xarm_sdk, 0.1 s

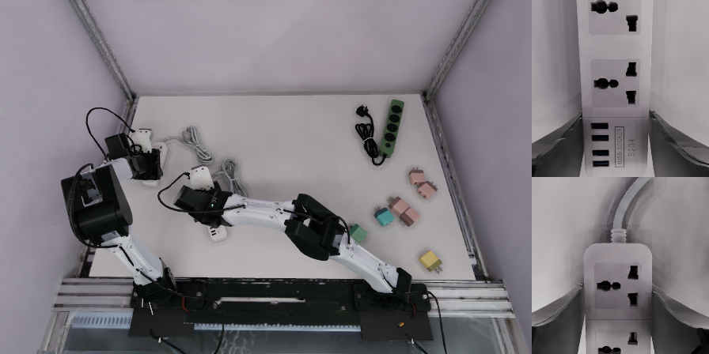R 270 220 19, 65 27 -71, 38 -92 0, 49. L 394 423 22, 63 -6 -78, -8 -100 1, 49. Camera -152 10 945, 49 3 -87, 1 -100 -3
right.set_servo_cartesian([270.0, 219.7, 19.4, -179.9, -45.2, 22.5])
right.set_gripper_position(501)
left.set_servo_cartesian([394.1, 423.1, 22.3, 178.9, -39.1, -3.6])
left.set_gripper_position(500)

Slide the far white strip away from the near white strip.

right.set_servo_cartesian([269.7, 220.8, 22.4, -179.6, -45.1, 22.6])
right.set_gripper_position(65)
left.set_servo_cartesian([382.1, 430.8, 21.1, 179.3, -38.6, -2.6])
left.set_gripper_position(49)
